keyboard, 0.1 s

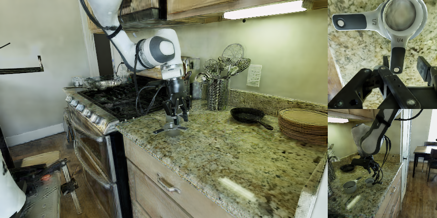R 60 291 663, 15 97 -19, 78 0 62, 48. Camera 365, -1 34 94, 100 3 0

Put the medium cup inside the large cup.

> a2 r3 q4 j1 z12
